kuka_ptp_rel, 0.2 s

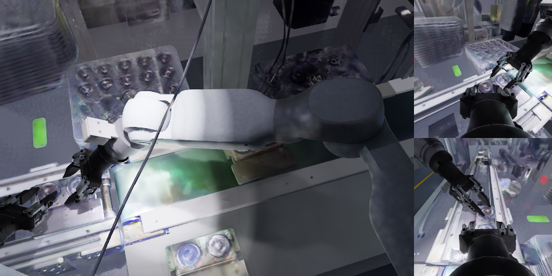R joints -151 -87 103 63 74 -19 -31, 514 297 33, 0 75 -67, 100 0 0, 63. L joints 104 -2 -58 -108 -75 20 11, 512 338 51, 68 -39 -61, -49 -87 1, 43. Camera 120 76 778, 50 -15 -85, -28 -96 0

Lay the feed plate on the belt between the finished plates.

R: GRIP(47.6)
L: PTP_REL {A1 0.13, A2 -0.13, A3 0.16, A4 0.04, A5 0.24, A6 -0.23, A7 0.07}
L: GRIP(36.3)
